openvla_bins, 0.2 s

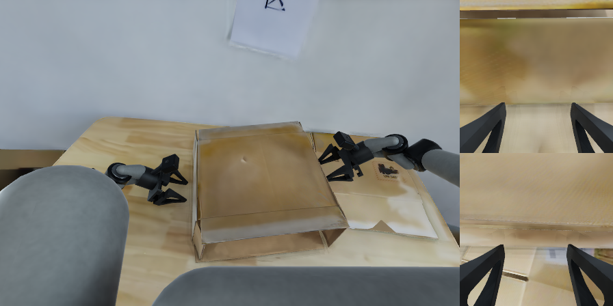R 279 54 683, -80 47 37, -12 -73 68, 60. L -140 114 682, 78 40 49, 7 72 -69, 60. Base. Camera 632, 1 -69 -72

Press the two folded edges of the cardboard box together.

131 117 123 131 136 123 170 131 131 135 129 123 133 169 128 128 128
